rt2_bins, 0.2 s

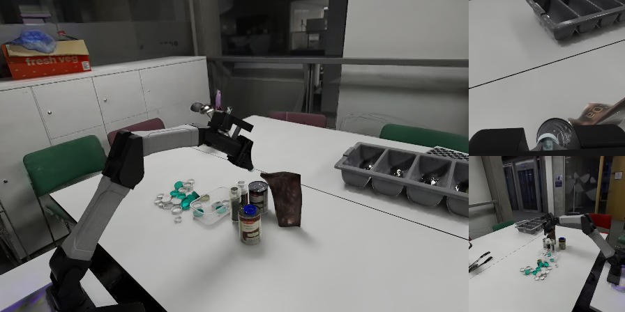R 625 -61 184, 78 -28 -56, -33 -94 0, 13. Camera -49 -652 640, 65 64 -41, 68 -73 -6

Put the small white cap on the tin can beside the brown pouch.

0 130 125 122 128 129 125 179
